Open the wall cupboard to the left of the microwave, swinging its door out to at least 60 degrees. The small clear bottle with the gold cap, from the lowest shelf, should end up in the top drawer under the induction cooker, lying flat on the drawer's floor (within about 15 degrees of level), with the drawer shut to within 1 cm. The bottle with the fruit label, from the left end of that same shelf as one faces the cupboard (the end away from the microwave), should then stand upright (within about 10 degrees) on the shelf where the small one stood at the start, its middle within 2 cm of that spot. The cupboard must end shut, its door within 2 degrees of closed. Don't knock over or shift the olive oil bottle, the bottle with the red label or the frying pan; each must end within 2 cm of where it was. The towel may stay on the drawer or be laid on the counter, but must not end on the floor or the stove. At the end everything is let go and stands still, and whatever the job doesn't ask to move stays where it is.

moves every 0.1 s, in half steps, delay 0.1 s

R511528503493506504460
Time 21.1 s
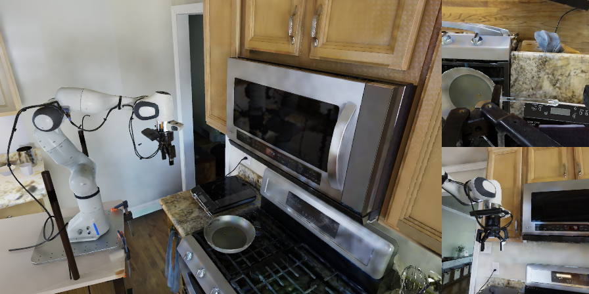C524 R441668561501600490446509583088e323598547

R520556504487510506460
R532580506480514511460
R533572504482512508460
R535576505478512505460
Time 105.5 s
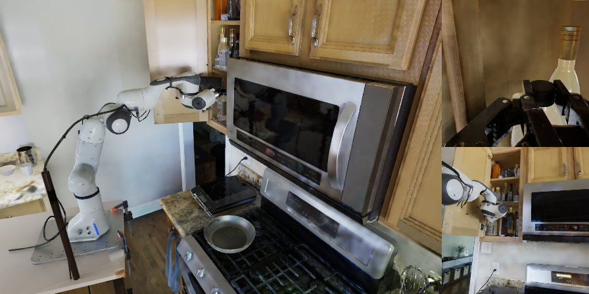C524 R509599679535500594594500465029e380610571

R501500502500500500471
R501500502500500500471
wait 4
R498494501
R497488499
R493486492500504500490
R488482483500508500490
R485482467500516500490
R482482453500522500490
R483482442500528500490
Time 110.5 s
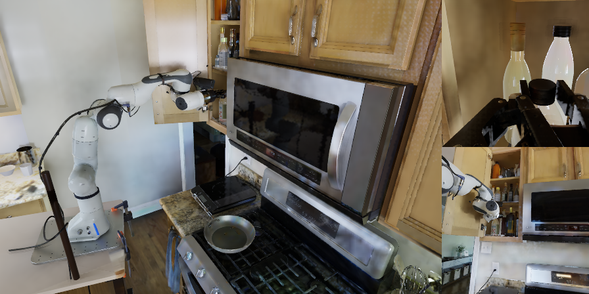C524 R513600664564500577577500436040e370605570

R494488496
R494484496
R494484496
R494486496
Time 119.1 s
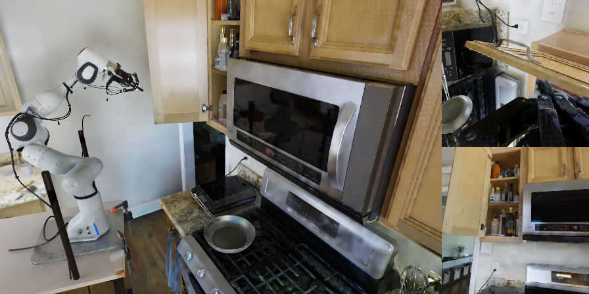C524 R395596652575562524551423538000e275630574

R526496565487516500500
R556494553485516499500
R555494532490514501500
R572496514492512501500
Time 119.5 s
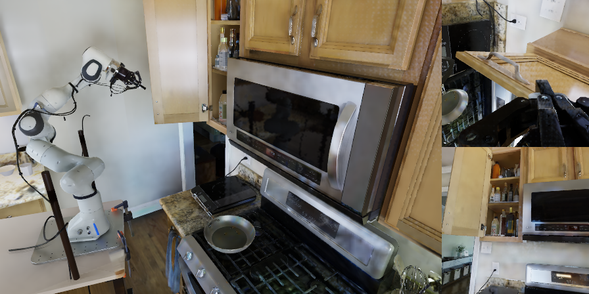C524 R399595662578561516551425542000e280628582

R580496499494512502500
R566496495496508501500
R551498468
R538498443499502498500
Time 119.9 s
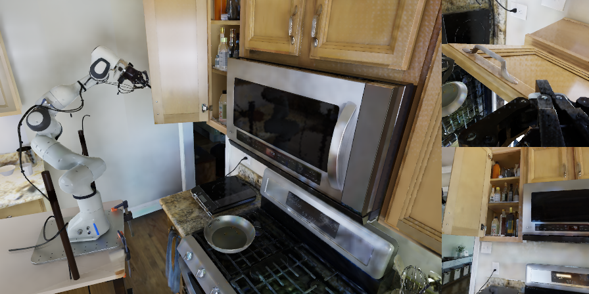C524 R407595661578562511553426541000e285625586

R524498446
R523502431499498496500
R527506417500498494500
R531510403500498494500
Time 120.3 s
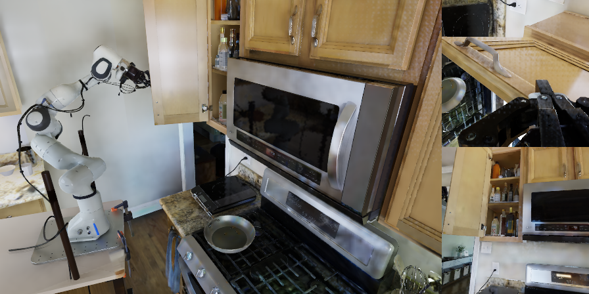C524 R412594653578561512552426542000e285624584

R539514394499498492500
R542514391499498492500
R544516393499498492500
R530514418500500494500
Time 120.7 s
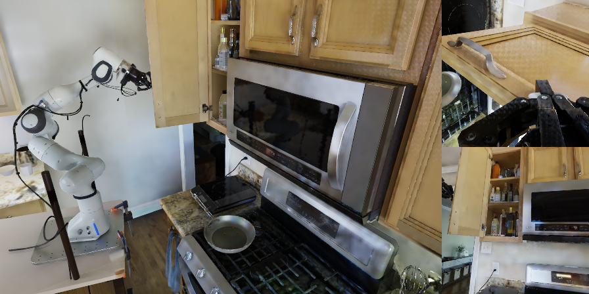C524 R419594640579560514549424543000e283623580

R533514422500500494500
R539514422500500494500
R547514415499498492500
R536512431500500494500
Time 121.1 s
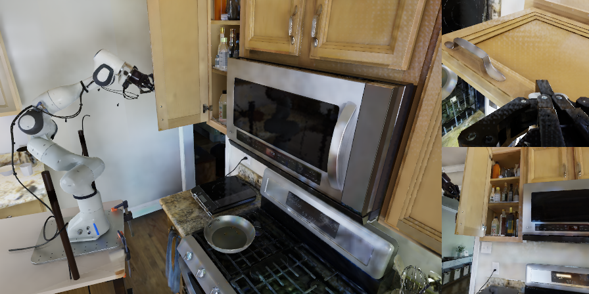C524 R425594630580558514547423543000e282623577

R541514434502498493500
R548512436503498495500
R558512432503496495500
R570512430503494495500
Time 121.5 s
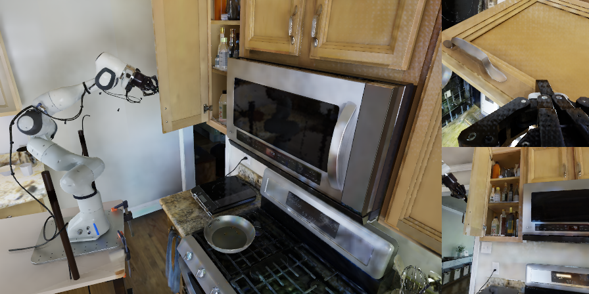C524 R431594622582555514545422544000e283622576

R578512432503494497500
R580514437505494496500
R585514444505494496500
R587512450505494496500
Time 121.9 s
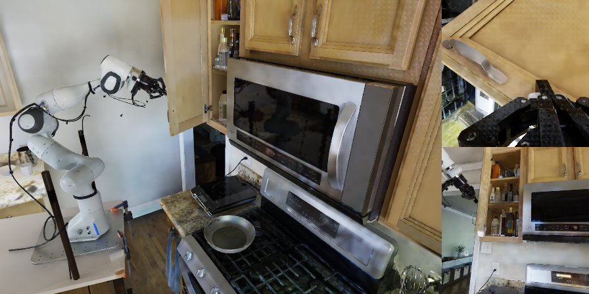C524 R442595612583553515543421544000e287617574

R584510455505492496500
R588508460505492496500
R591508463507494496500e561460492
R590506468507494496500e563460492
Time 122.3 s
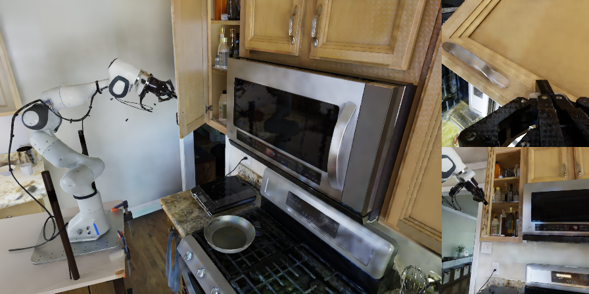C524 R455596605584552516540420545000e294611572

R594502473507494496500
R599496474504494494500
R599494475504496494500
R601492481504496494500
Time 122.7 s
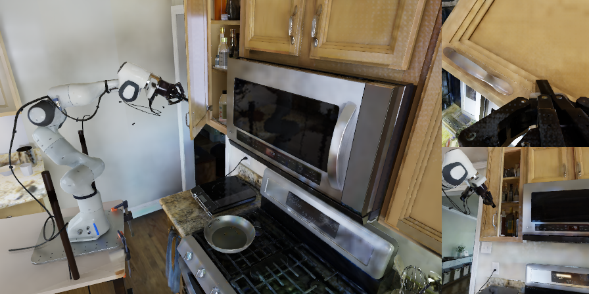C524 R470598602585549519537419546000e305605570

R605492486506496494500
R602492491506496494500
R605494499506496494500
R607494505504496494500
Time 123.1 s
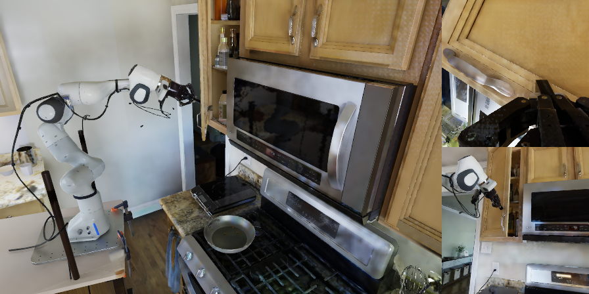C524 R484599600586547522534417545000e317600568

R604492508504496494500
R605492511504496494500
R606490515503496495500
R595490515503498495500
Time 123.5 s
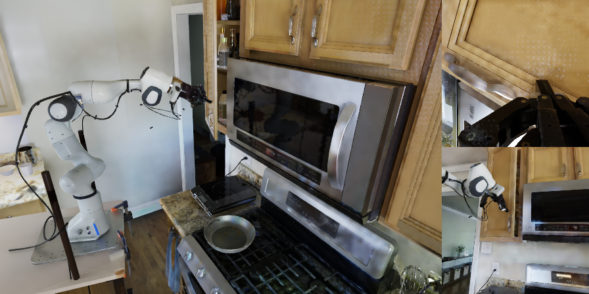C524 R497599603586545525531416545000e331597566

R595490519504498494500
R594488523506500494500
R584488525506500494500
R575488523507500496500
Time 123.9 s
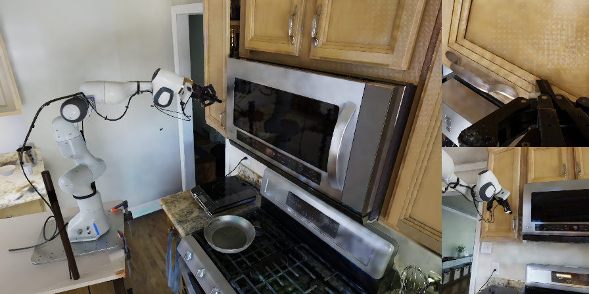C524 R508600606586543526528416547000e342597564

R558488516508500497500
R543486509508502497500
R496482495502498499540
R455478485496494499540
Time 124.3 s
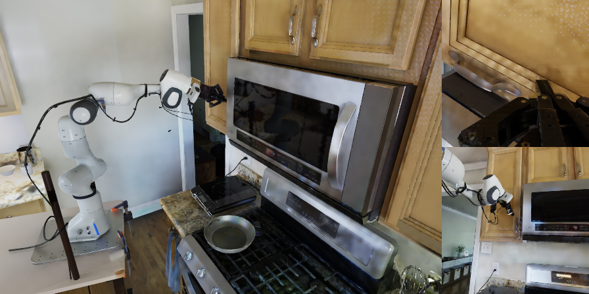C524 R516600609587542527526416547002e351598562

R439478480492494501540
R415482473488492502540
R404490471485494505540
R401496470485492505540
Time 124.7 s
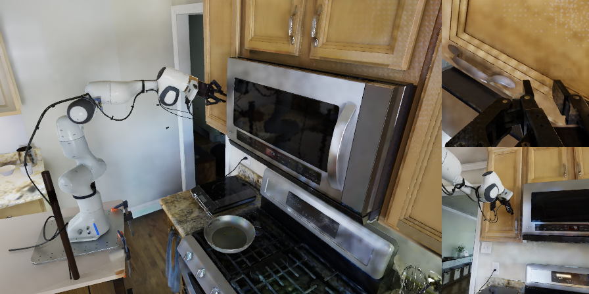C524 R511596608586542530522417551038e346597563

R420502474489496504540
R429506475491496505540
R437510477493496504534
R442510477493496504525
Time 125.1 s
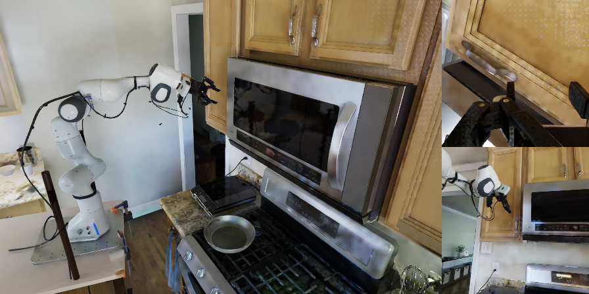C524 R502594606585544530521421557072e338597565

R444508478495496504517
R448508482497498505508
R451506485497498505500
R453506486
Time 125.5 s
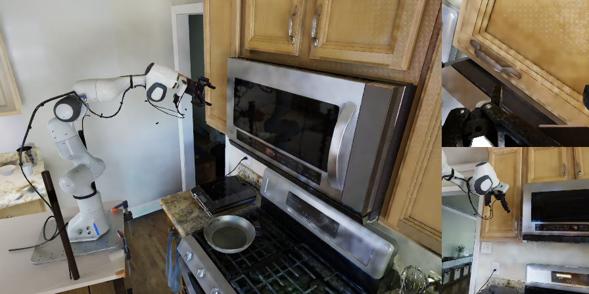C524 R498594605584545530520422560088e333597565

R455506485497496503500
R457508485
R464508487
R469508489
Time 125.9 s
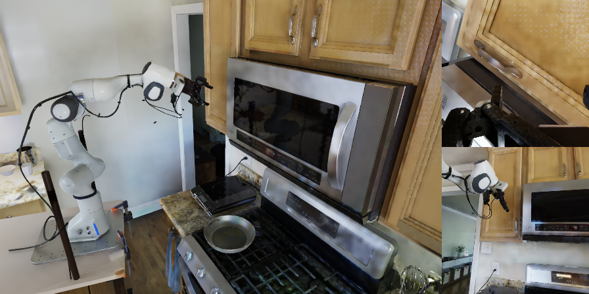C524 R496593604584545530520423561088e331597565

R473508490
R476510491
R476508491
R479506492
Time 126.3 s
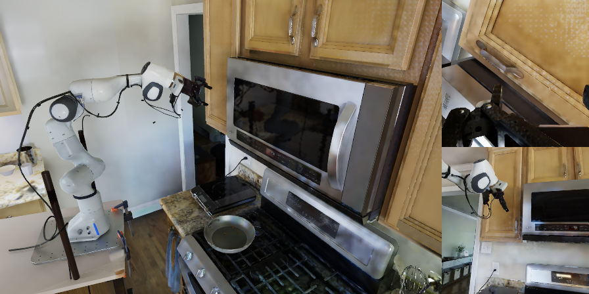C524 R494594603583546531520423561088e329597565

R484504495
R491502499
hold
hold
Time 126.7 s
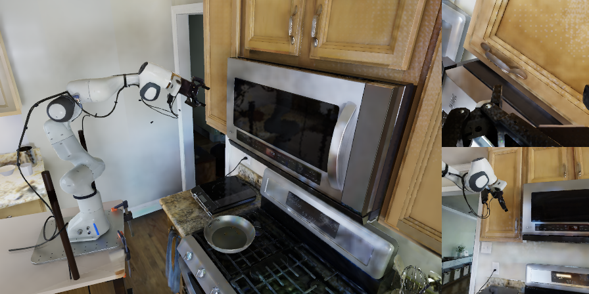C524 R491594603583547531520423561088e327598566

R504500501
R504500501
R504498501
R504498501
R504498501
R504498501
R504498501
R504498501
R504498501
R504498501
R504498501
R503496501
R503496501
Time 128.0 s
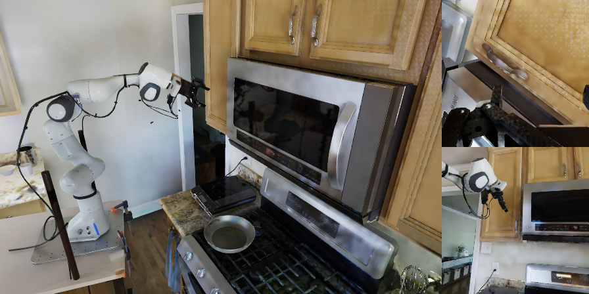C524 R492595603583547531521423561088e327598566

R503496501
hold
hold
hold
hold
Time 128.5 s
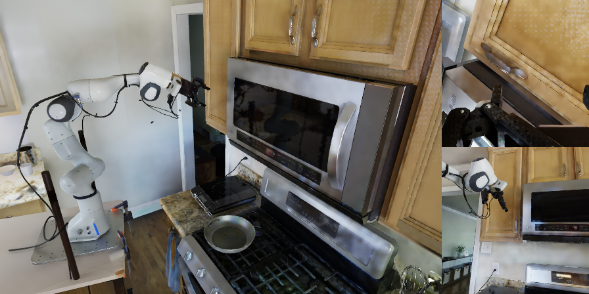C524 R492595603583547531521423561088e327598566

done
